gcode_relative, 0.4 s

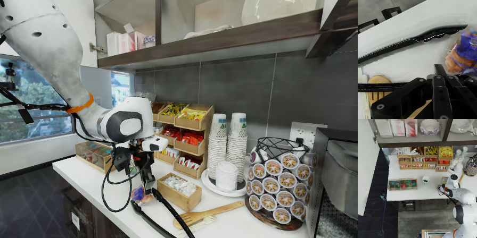R 548 -34 80, 6 -6 -100, 39 92 -3, 0. Camera 222 -412 435, 79 59 -16, 60 -80 2

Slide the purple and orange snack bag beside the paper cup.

G91 G1 X-0.6 Y0.1 Z-0.9 A0.2 B-0.2 C-0.1 S0.2
